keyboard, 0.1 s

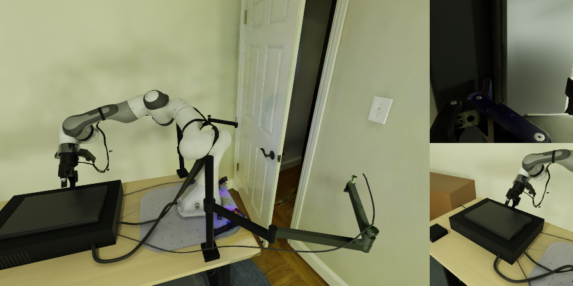R -685 617 804, 20 70 -68, 19 -71 -67, 83. Camera 740, 0 43 90, 100 0 0

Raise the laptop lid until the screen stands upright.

> r1
